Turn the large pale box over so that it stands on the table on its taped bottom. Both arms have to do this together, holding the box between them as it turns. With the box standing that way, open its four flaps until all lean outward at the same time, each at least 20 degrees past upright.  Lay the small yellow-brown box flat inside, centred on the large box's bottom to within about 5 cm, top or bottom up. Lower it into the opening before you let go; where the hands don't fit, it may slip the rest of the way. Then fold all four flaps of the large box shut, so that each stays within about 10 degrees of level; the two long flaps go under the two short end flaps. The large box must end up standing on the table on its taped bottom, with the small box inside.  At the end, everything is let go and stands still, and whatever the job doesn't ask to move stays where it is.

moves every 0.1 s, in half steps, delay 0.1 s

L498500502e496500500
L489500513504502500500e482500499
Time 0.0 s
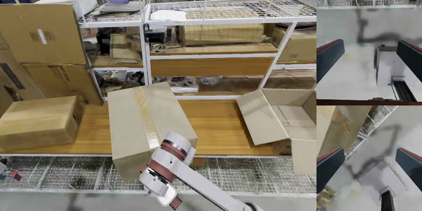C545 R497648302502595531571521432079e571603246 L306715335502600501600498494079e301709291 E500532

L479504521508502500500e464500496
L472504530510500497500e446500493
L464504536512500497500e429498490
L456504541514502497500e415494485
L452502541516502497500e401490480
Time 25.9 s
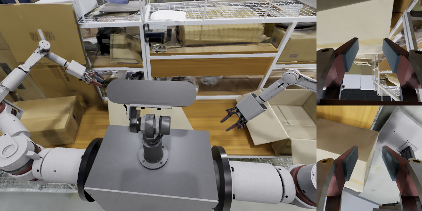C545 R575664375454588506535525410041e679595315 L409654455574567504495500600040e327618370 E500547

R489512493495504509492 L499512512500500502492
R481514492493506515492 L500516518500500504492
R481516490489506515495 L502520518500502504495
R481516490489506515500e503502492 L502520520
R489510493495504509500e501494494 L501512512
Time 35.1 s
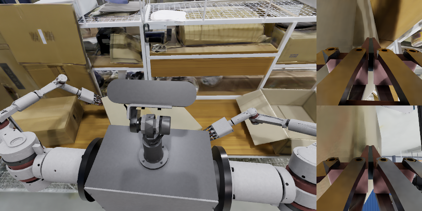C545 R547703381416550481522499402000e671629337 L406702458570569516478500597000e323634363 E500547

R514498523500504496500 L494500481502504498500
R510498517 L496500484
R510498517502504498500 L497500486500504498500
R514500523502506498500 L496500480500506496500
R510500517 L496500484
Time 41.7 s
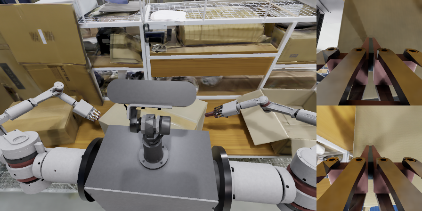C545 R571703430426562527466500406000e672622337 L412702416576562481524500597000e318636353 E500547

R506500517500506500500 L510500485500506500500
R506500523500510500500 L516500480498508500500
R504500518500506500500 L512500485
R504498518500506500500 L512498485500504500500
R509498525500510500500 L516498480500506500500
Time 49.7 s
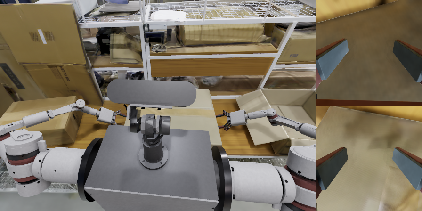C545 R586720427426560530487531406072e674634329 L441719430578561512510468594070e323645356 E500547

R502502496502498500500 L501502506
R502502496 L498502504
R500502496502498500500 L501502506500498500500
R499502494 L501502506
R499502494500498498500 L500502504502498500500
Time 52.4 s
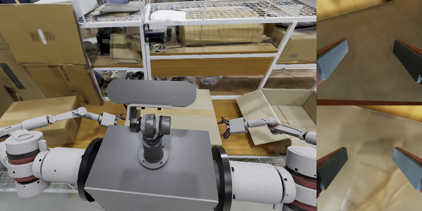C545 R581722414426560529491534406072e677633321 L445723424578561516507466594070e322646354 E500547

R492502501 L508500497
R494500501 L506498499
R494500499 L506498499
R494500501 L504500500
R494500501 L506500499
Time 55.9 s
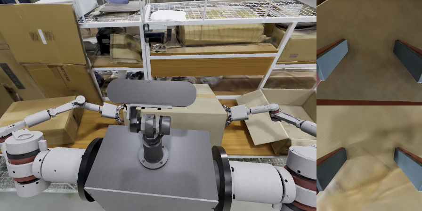C545 R580703424415549522495535406074e674634328 L453703430587548513505467594072e324648357 E500547

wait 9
R497508494 L501508494
R499518488 L503518486
R496520484 L502522484
R496522484 L500522484
R496524484 L500522484
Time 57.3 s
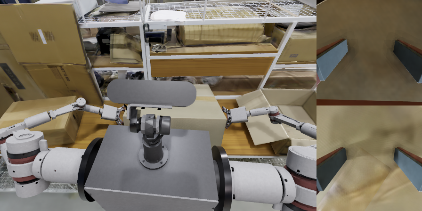C545 R580707422416549523495535406074e675636327 L452707428587548513505466594072e324649356 E500547

R499522486e501524486 L500524482
R499514490e501522486 L501516488
R497514492 L501516490
R497520488 L501522488
R497524488 L501524488
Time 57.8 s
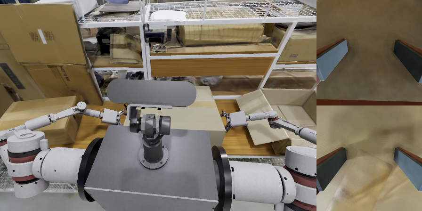C545 R580712419416549523495535406074e675640325 L452712425587548513505466594072e324651354 E500547

R497524488 L501524488
R497520488 L503520488
R497516490 L501518490
R497512494 L501514494
R498512496e497518492 L502512496
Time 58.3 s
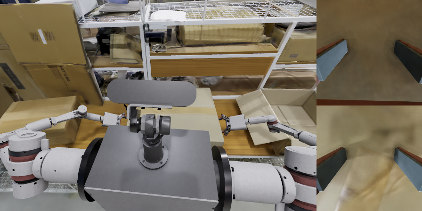C545 R580717417415548523495535406075e674642324 L452717423587548513505466594073e324653352 E500547

R498512496e497520490 L502512496
R497512494 L501512494
R500500500 L500500500 B500500500
R500500500 L500500500
R498504498 L515498490
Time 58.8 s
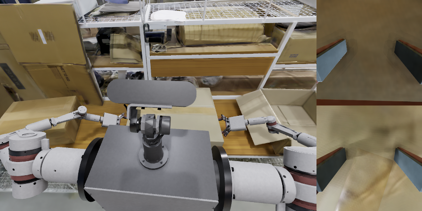C545 R579718417415547523494534406075e674645323 L452718423587547514504466594073e324654351 E500547

L506490499
L502488502
L502490502
L502494500
hold
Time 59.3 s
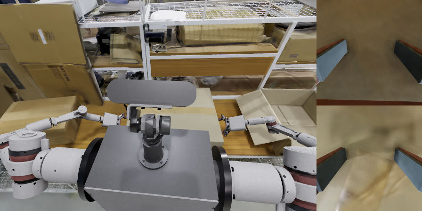C545 R579718417415547523494534406075e674645323 L452718423587548513505466594073e324653352 E500547

hold
hold
R504500498 L496498500
R508500497 L492500499
R512502499 L490500499
R512500499 L488500501
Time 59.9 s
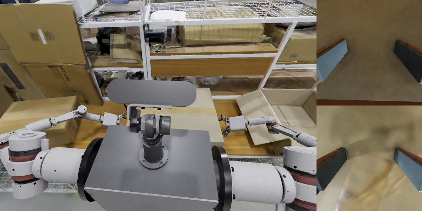C545 R579718416415547522494534406074e674645323 L452717423587548512505467594073e324653352 E500547

R506504503499504494500 L492506505501498506500
R503510506499506488500 L497512508499496510500
R501508506501504488500 L499510508501496512500
R503504506501502492500 L499508506501496510500
R500506504499502492500 L500506504501498508500
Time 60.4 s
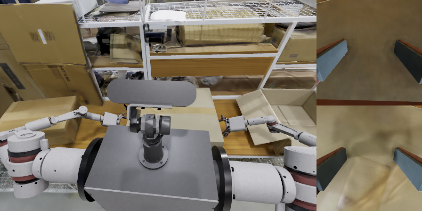C545 R581721417419553524494534406074e675642323 L450719424583553515505467594073e324651353 E500547

R501506506499504492500 L499508506501498508500
R501504506499504492500 L499508506501498508500
R502506504499502492500 L501508506501498508500
R500504504501502494500 L500506504501498506500
R500504504502502496500 L500504504500498504500
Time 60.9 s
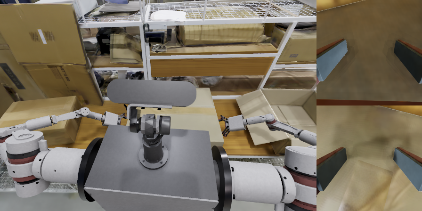C545 R581723418424559526494534406074e675640323 L450721426579559517505467594073e324648356 E500547

R496502500 L502502502
R494500501 L506500499
L504500500
R498500500 L504500500
R496500500 L504500500
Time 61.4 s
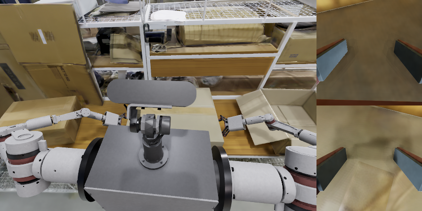C545 R581723419425560527493534406074e675639324 L450722426578560518504467594073e324647357 E500547

R496500500 L504498500
R496500498 L504500500
R494500501 L506500501
R494500501 L504500500
R496498500 L504498500
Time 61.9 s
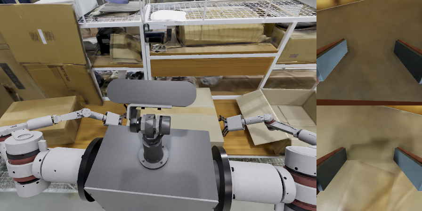C545 R580723419425560527494534406074e675640324 L451722426578560518504467594073e325647357 E500547

R496498500 L506498499
R494500499 L506500499
R494500499 L506500499
R494500501 L506500499
R494500501 L506498499
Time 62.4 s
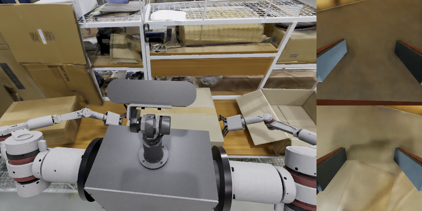C545 R580723419426561528494535407075e675639324 L452722426577561518505466594074e325647358 E500547

R494500499
R496498498 L502498500500500500507
hold
hold
R496500498
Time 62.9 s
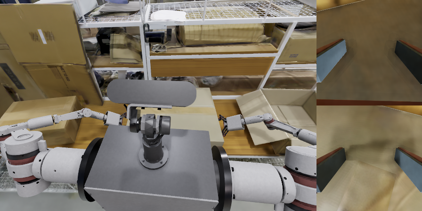C545 R580723419426561528494536407076e675639324 L452722427577561518505466594075e325647358 E500547

R496500498
R496498500
R496498500
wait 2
R496500498
R496500498
hold
R498488498 L502488500
R498476498 L502476500
R496470500 L504470498
R498476500 L504476500
R498476500 L502476502
R496472500 L502472500
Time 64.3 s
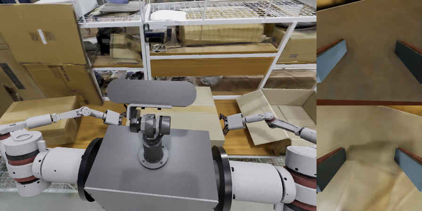C545 R580719419426561528495536407076e676637324 L452718426577562518505467594075e324645358 E500547

R496472502 L502472500
R496476502 L502476502
R496480504 L502480502
R496484504 L504482504
R496484504 L504484504
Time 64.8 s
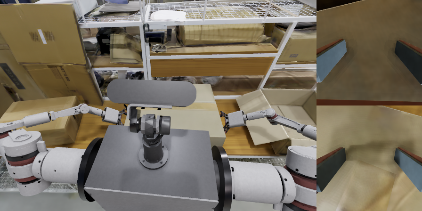C545 R580714419426561528495536407076e676634324 L452713426577562518505467594075e323643358 E500547

R497484506 L502484504500500498500
R497478510497500506500 L503478506499502494500e502510496
R497472512497498510500 L505474510499502492500e501514494
R497482508499500506500 L505482508499500494500
R497482508499498508500 L505482506499502492500
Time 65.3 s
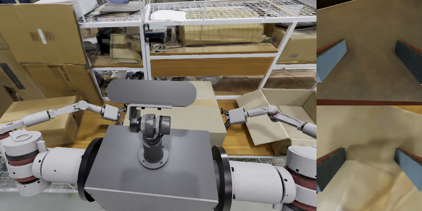C545 R580710422424559527495536407076e676634325 L452708428579559517505467594075e324645358 E500547

R495474511497496514500 L505476506499504488500
R495482511497500510500 L503482506499502490500
R495484507497498510500 L503482506499502488500
R495474509498494516500 L505476508500506484500
R497482510499498512500 L505484506499504490500
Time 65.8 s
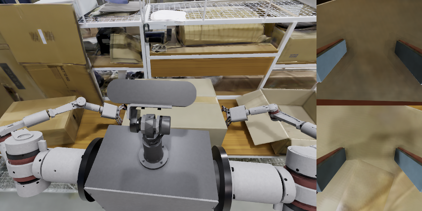C545 R579705424418552523495535406076e675636326 L452703430585551514504466594075e324647356 E500547

R496494504 L502496502
R496498498 L502498498
R496498500 L504496498
R496496500 L504496500
R496496500 L502498500
R496498498
R496496498 L504498498
R498496500 L504498498
L502498498
R496496500 L502496498
R496496500 L504496498
R496498498 L504498498
R496498498
R496496500
R496496500
R496484504509500505500 L502486502512502495500
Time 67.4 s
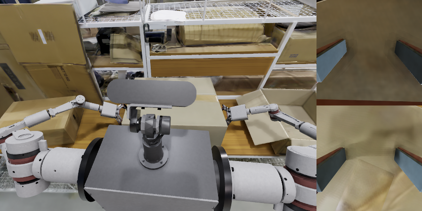C545 R579704425416549523495536407076e674638327 L453702431586549513504467594075e324649356 E500547

R497474506519498508500 L505474506523502492500
R496480504513498505500 L502480502515500492500
R496482504513498505500 L502482500513502493500
R497472506521496508500 L504474504521504492500
R496480504513498507500 L504480502516502494500
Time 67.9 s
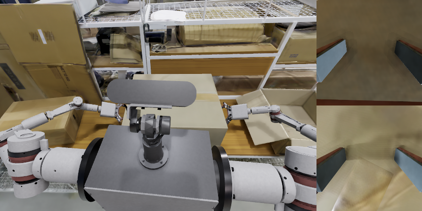C545 R579698427413541528496551414076e675640324 L453697432589541519504451587075e323651352 E500547

R496482504513498505500 L504482500514502495500
R497472506519496506500 L502474502521504492500
R496478504515498505500e495530488 L502480502516504494500
R496482502515498505500e493534487 L504484502516504494500
R497474506521494508500 L504474504523504492500
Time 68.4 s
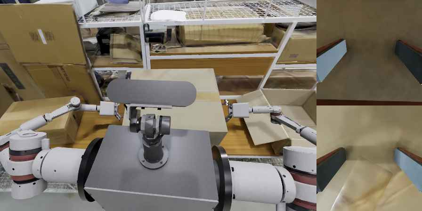C545 R579693429411534532497564423076e674645322 L453692434592532523503437578075e323655349 E500547

R496482504515496507500 L504482502514502495500
R494482505515496505500 L502482502514504495500
R494474505521494506500 L502474502523506494500
R496480504515496505500e488532497 L504482502516504494500
R496484504515496505500e486536497 L504484500514504495500
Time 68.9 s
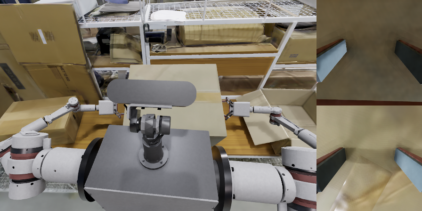C545 R579687430409524532498577436076e673650321 L453686435594523524502424565075e324660346 E500547

R494476505523494506500 L504476504523506494500
R494482503514496503500 L504482502516506496500
R494482503514494503500 L504482500516506496500
R496474504521492504500e479536510 L504474502523506494500
R496480504515494505500e481536506 L504484502516504496500
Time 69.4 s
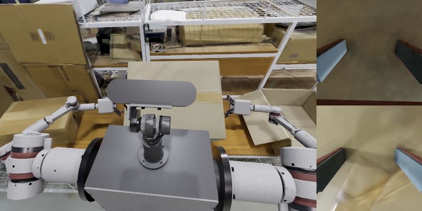C545 R579682432406517531498586450076e670656322 L453681436596515523502414551075e327664346 E500547

R497484506517494504500 L504488502516506496500
R495486507524492504500 L504484502524508496500
R495486507528492503500 L504486504528508495500
R497492506528490501500 L504494502528508495500
R497494506528490501500e464534526 L504496502528508495500
